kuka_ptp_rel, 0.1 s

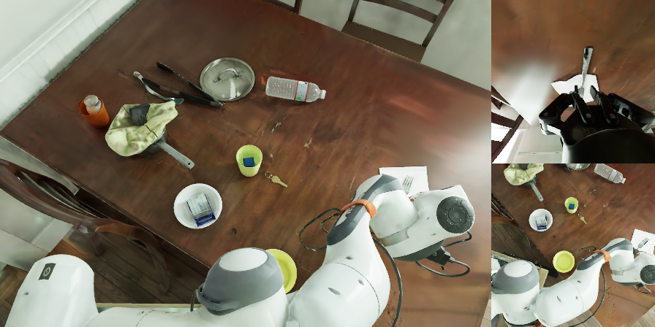R joints 85 -72 -138 -66 -30 143 -37, 753 343 57, 16 37 -92, -91 41 0, 32. Camera 317 -4 1011, -1 45 -89, 100 1 -1

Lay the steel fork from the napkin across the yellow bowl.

PTP_REL {A1 0.11, A2 -0.17, A3 -0.05, A4 0.14, A5 -0.03, A6 0.07, A7 0.03}
